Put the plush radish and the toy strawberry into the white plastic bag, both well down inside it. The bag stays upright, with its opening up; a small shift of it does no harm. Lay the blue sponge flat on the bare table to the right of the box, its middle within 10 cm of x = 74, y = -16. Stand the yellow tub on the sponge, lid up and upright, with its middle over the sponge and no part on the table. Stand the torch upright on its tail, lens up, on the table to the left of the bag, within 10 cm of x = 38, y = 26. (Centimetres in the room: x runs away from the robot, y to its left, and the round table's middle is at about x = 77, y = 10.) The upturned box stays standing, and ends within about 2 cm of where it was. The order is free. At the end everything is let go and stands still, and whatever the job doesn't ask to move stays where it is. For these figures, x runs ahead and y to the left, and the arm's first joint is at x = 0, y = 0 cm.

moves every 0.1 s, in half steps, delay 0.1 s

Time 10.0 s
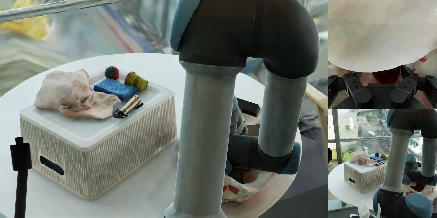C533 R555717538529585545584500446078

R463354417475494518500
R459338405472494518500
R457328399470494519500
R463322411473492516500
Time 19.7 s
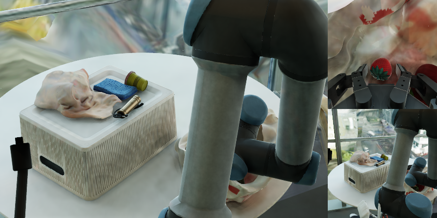C533 R534725535476587543588500548059

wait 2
R504486493
R506474487
R515442470
R523414454
R529384441
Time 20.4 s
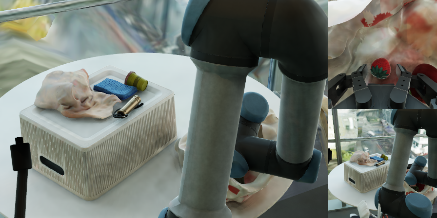C533 R535722534476587544588500548059

R534364429
R535340425
R536324423
R523322436
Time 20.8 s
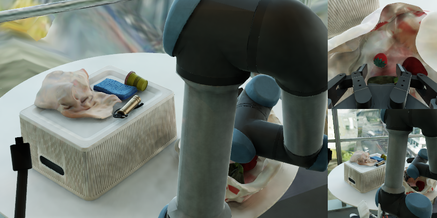C533 R539706527476587544588500548059

R510326448497496500500
R472356487493492496500
R438384521487486494500
R396420561481482489505
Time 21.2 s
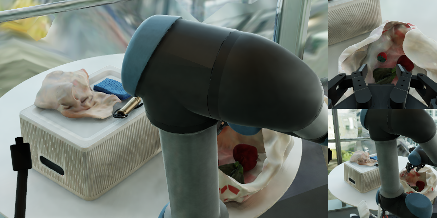C533 R541685521476587542587500549059

R363448591478478486505
R341468614475474484508
R326480625474472481508
R320486633473472480507
